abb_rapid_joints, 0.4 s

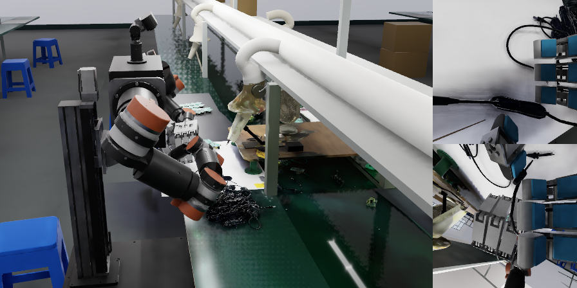R joints 143 -100 -1 80 -81 50 -150, 149 68 67, 72 69 -9, 69 -72 0, 0, tips -98 -73 130, -84 -88 118, -50 -88 91, -26 -102 86. L joints -109 -40 -21 111 -141 -38 -58, 165 207 47, 14 -3 -99, 37 -92 9, 39, tips -101 64 136, -101 118 136, -73 131 134, -44 142 127. Camera 42 -1768 838, 13 93 -34, 99 -14 0
T_ROB_R: MoveAbsJ [143.2,-99.6,-1.4,79.6,-81.2,49.5,-150.2], vmax, fine, tool0;
T_ROB_R: g_MoveTo 0.0;
T_ROB_R: Set_thumb [-98.3,-73.3,130.3];
T_ROB_R: Set_index [-83.8,-87.7,117.6];
T_ROB_R: Set_middle [-50.2,-87.5,91.5];
T_ROB_R: Set_ring [-25.8,-102.4,85.7];
T_ROB_L: MoveAbsJ [-109.3,-40.4,-21.3,110.9,-140.8,-37.7,-58.2], vmax, fine, tool0;
T_ROB_L: g_MoveTo 39.5;
T_ROB_L: Set_thumb [-100.8,64.4,136.4];
T_ROB_L: Set_index [-100.8,117.9,136.5];
T_ROB_L: Set_middle [-72.8,131.2,133.7];
T_ROB_L: Set_ring [-43.6,141.6,126.8];

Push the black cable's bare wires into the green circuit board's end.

T_ROB_R: Set_thumb [-98.2,-72.9,130.4];
T_ROB_R: Set_index [-83.7,-87.6,117.5];
T_ROB_R: Set_middle [-50.3,-87.7,91.7];
T_ROB_L: MoveAbsJ [-111.7,-35.6,-23.3,112.2,-144.1,-40.2,-59.4], vmax, fine, tool0;
T_ROB_L: g_MoveTo 47.3;
T_ROB_L: Set_thumb [-101.0,63.2,137.0];
T_ROB_L: Set_index [-103.1,121.7,138.1];
T_ROB_L: Set_middle [-75.0,135.2,135.5];
T_ROB_L: Set_ring [-45.6,145.5,129.0];
